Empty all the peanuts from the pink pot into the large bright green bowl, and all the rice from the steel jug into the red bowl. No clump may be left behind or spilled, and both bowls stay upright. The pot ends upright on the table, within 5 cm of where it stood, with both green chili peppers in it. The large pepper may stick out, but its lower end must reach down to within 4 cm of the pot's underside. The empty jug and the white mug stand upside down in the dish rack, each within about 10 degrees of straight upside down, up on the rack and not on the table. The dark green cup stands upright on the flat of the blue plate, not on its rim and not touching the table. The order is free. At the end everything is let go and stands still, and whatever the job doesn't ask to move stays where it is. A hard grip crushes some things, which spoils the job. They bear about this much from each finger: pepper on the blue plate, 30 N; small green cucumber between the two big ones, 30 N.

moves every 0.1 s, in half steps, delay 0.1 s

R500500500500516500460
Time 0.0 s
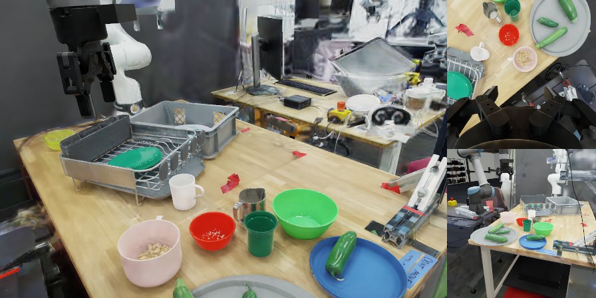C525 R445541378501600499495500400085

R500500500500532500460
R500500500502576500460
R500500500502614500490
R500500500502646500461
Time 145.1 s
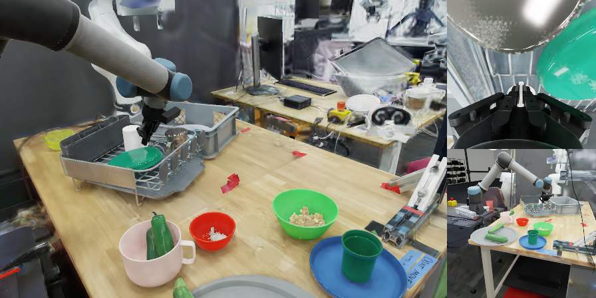C525 R424611505462591515463500407005

R502502500500500500512
R502502500500500500512
R502502500500500498512
R502496500500500498505
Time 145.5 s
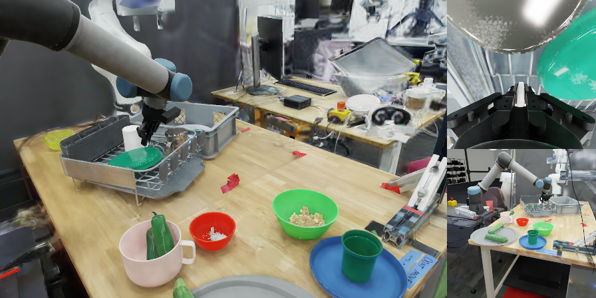C525 R424611505462591515463500407015

R502492500
R500480500
R500468502
R500458502
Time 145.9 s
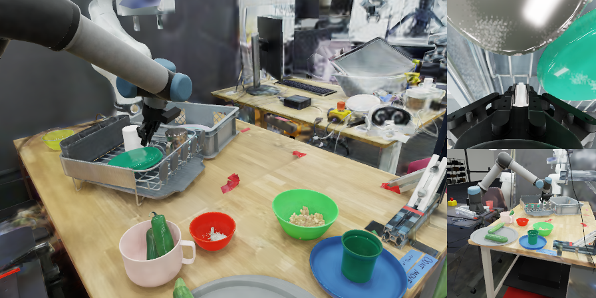C525 R424611504462591515463500407017

R500448502
R500444502
R500442502
R500440504
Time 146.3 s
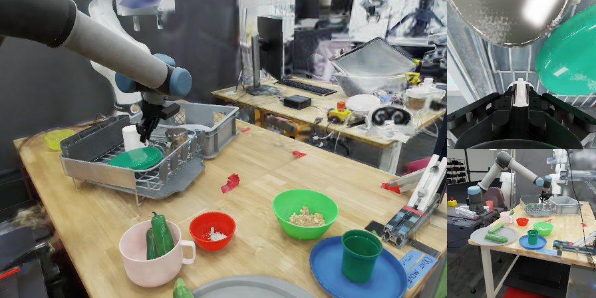C525 R424607504462591515463499407017

R502438504
R502438504
R502438504
R502438504
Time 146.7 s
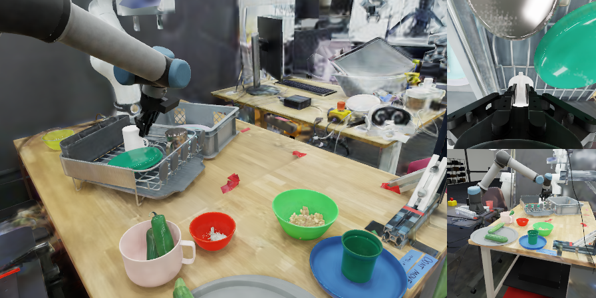C525 R424601504462591514463499407017

R500438502
R500438502
R500438502
R500438502
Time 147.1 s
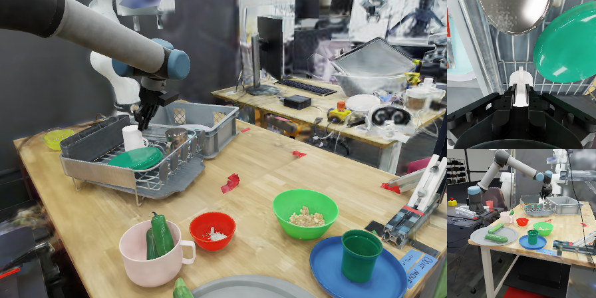C525 R424596504462591514463499407017

R500438504
R502438504
R502438504
R502438502502500500540
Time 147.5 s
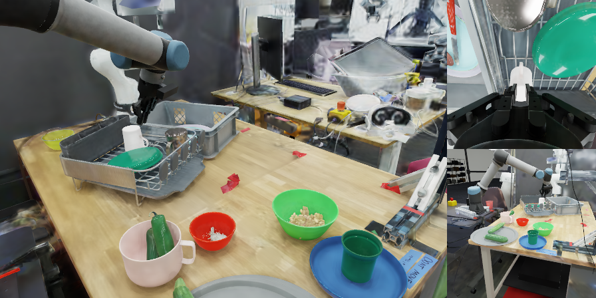C525 R424590504462591514463499407017

R500438502502500500540
R500438502502500500540
R500440502502500498540
R502446502502500498540
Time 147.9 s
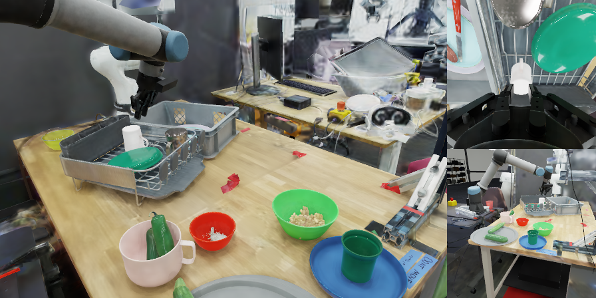C525 R424584504462591514463499407036

R502452502502500498540
R502462502502500498528
R502472502502500498528
R500478502502500498520
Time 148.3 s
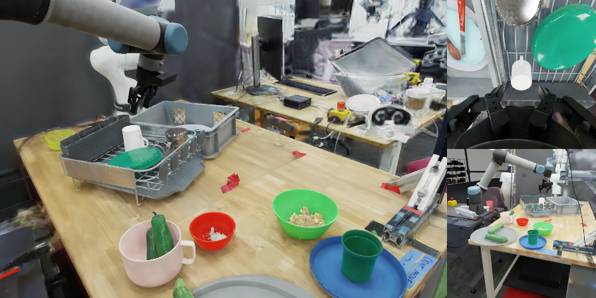C525 R424580505462591515463499407072

R500482502502500498507
R500484500
R500484500
R500486500
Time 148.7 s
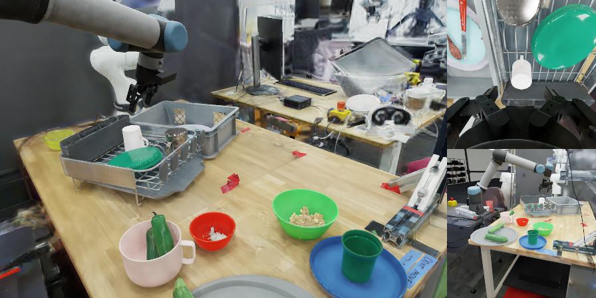C525 R424579505462591515463499407085

R500490500
R500494500
hold
hold
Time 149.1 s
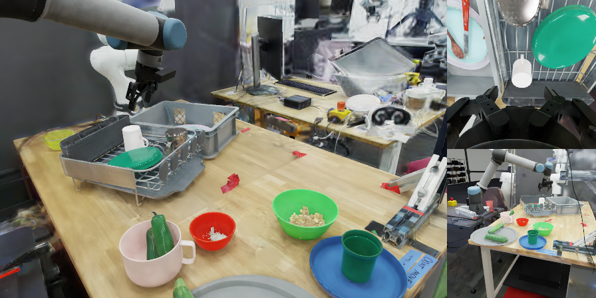C525 R424577505463591515463500407085

hold
hold
hold
hold
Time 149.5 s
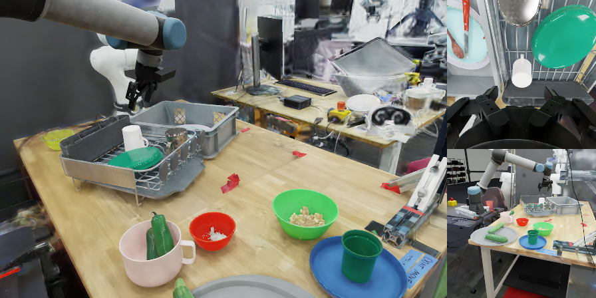C525 R424577505463591516463500407085

hold
hold
hold
hold
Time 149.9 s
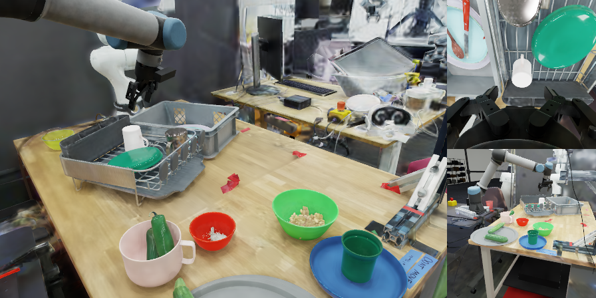C525 R424577505463591516463500407085

hold
hold
hold
hold
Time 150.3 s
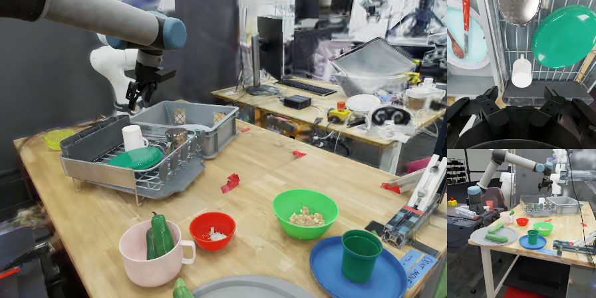C525 R424577505463591516463500407085

done
